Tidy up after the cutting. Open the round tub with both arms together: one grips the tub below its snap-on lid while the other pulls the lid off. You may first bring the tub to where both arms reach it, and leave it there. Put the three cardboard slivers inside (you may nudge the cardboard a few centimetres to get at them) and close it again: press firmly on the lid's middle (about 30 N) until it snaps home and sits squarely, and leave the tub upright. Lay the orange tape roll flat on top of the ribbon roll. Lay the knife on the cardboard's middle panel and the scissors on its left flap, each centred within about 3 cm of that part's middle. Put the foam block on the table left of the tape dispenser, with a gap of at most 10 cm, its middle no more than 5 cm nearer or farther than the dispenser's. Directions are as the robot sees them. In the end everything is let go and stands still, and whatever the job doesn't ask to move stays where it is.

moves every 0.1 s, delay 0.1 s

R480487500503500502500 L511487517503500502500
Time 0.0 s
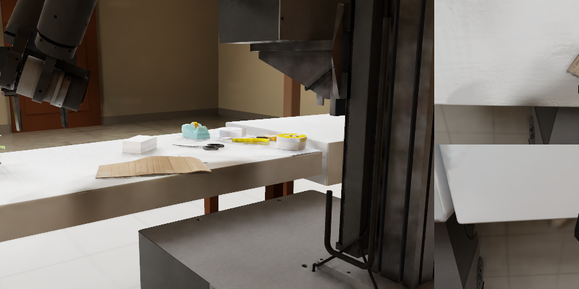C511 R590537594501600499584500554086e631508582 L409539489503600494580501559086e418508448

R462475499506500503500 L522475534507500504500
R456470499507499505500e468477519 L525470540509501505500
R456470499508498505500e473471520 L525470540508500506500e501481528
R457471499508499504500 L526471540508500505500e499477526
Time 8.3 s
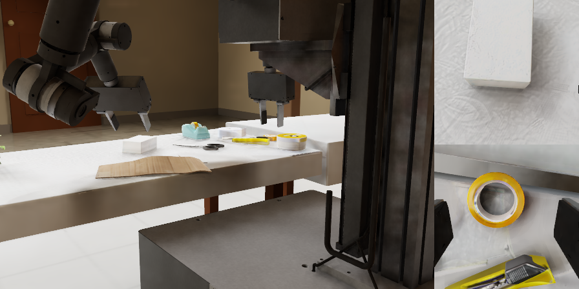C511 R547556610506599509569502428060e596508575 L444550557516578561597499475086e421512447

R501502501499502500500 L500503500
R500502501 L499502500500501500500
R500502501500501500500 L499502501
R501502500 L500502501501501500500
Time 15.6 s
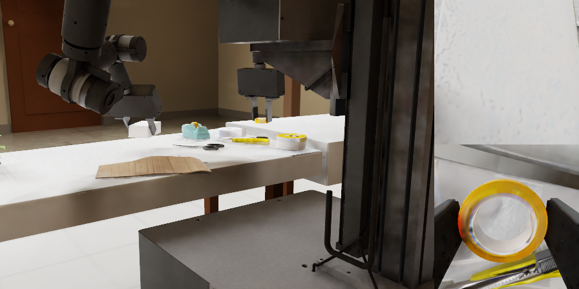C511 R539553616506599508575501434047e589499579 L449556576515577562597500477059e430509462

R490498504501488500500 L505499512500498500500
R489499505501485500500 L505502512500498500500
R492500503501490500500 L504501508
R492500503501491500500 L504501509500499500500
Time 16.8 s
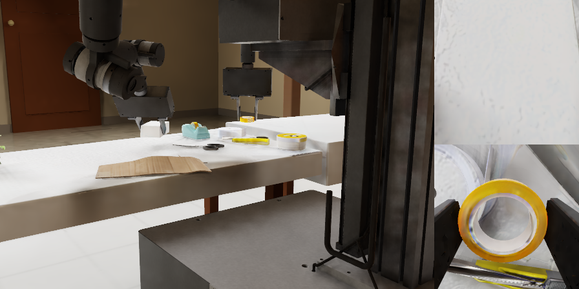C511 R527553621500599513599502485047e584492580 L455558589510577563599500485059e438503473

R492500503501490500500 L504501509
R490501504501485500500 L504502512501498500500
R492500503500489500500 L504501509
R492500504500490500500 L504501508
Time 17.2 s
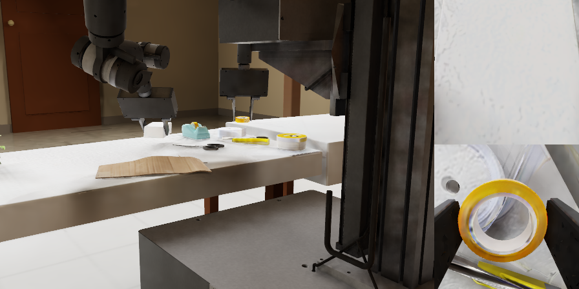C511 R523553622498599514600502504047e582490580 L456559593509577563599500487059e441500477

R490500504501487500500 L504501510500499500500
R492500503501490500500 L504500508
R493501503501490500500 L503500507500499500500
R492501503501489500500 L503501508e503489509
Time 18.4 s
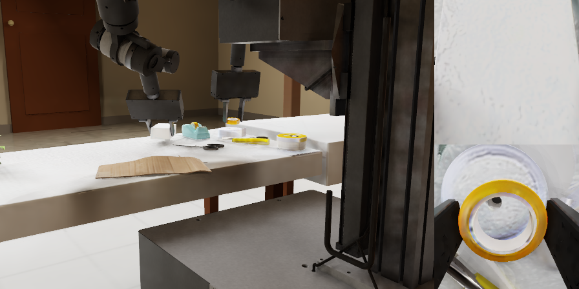C511 R515555626493599515591501542047e577485578 L459561601506577563600500490059e448492485

R499504500 L500503500
R499503500 L501503500
R500503500 L500503501
R500503500 L500502501
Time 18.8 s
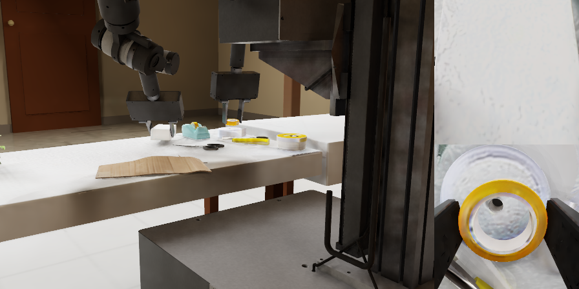C511 R515556626492599515591501542047e577485578 L459562601506577564600500490059e449492486

R500502500 L500502500
R500502500 L500502500
R500502500 L500502500
R500502500 L501502500
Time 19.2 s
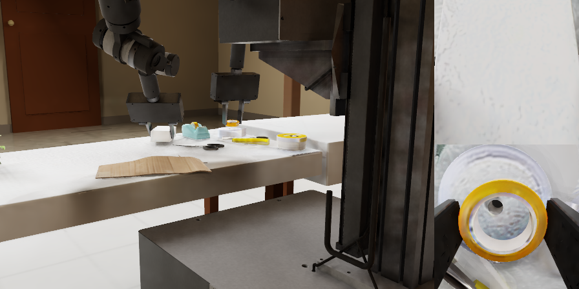C511 R515557626492599515591501542047e577485578 L459563601506577564600500490059e450491486

R500503500 L500503500
R500503500e501497503 L500503500
R500502500e501496503 L500502501
R500502500 L500502501
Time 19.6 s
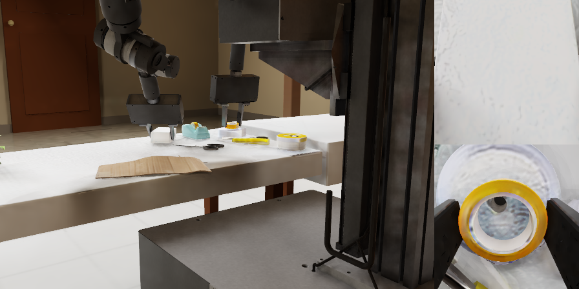C511 R515559625492599514591501542047e577485578 L459564601506577564600500490059e450491486

R499502500 L501501500
L501501500
hold
hold
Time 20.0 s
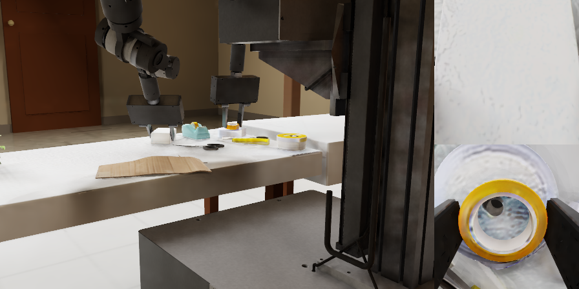C511 R515559626492599515591501542047e577485578 L459565602506577564600500490059e451491487

hold
hold
R500500500500500500540 L500500500500499500528
R500500500500500500540 L500500500500499500528
R500500500500500500519 L500500500500500500510
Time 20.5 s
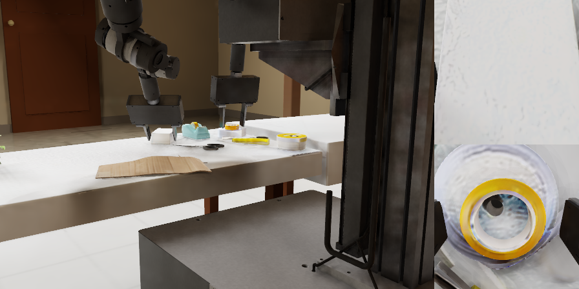C511 R515559626492599515591501542077e577485578 L459565602506577564600500491081e450491486

hold
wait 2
R500489500 L499488493
R500477500 L499476486
R500474500 L498474484
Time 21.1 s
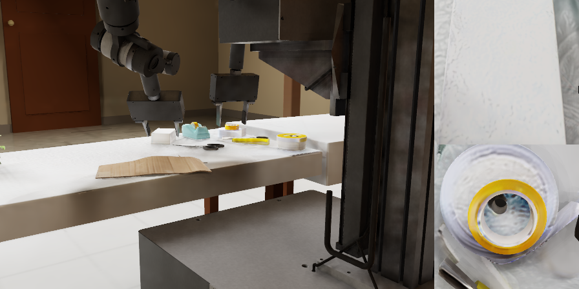C511 R514556625492599515591501542086e577484579 L460560601506576564600500491086e448493484

R500474500 L495477482
R499482495501499500500 L500481486499498500500
R498491491501498501500 L500492487498496499500
R498494489501497501500 L502493488498496499500
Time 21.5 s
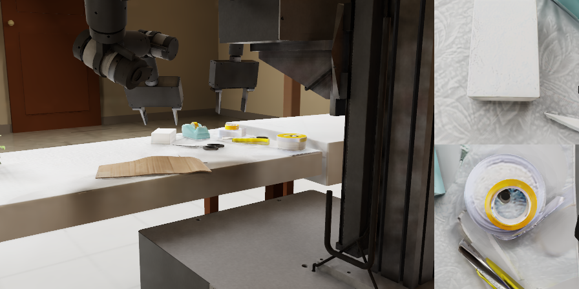C511 R514547624491598516590501543086e578482581 L460551594505577564600499493086e441498479

R498494489 L501493488498496499500
R499495491500498501500 L501495491498497499500
R498497491501496502500 L501497492498496499500
R498499489502495502500 L501497492498495498500
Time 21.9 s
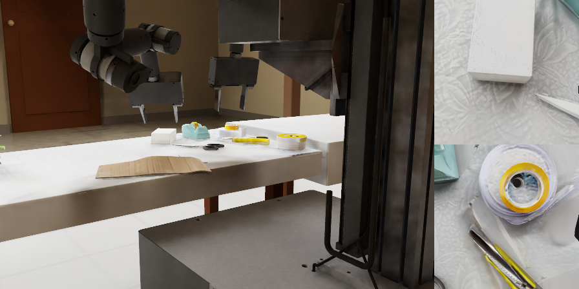C511 R513544619489598516588502547086e581485581 L460548589503579561600497499086e440499478

R498500487503495502500 L501497491497495498500
R498500488502495502500 L501497492497495499500
R497501488502494502500 L501498492497494498500
R498503487503494503500e507518494 L502499491496492497500
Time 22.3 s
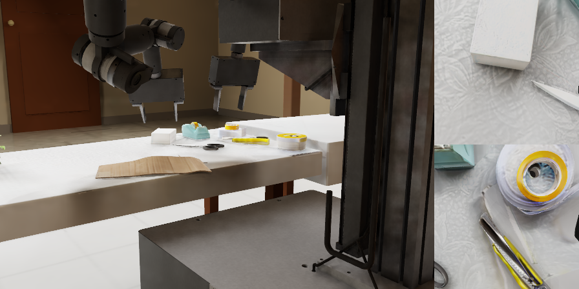C511 R511544614484597518584504554086e584490581 L460547586500582558600495507086e441500478

R498504487503494503500e508519493 L502499491496491497500
R498504489502494502500 L502499493496493498500
R497503488502494502500 L501500492496493498500
R498503488503494503500 L502499491496492497500
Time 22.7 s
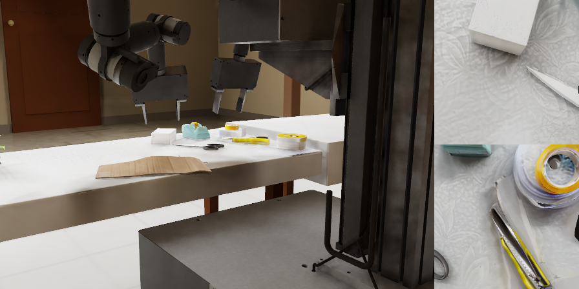C511 R510545609479595521579504562086e588496579 L462547582497585552598492519086e444500479

R498504487503493503500 L502499491496491497500
R498504489502494502500 L502499492496492498500
R498503489502495502500 L501499493496494498500e499494504
R498503488503494503500 L501499493497493498500e497493504
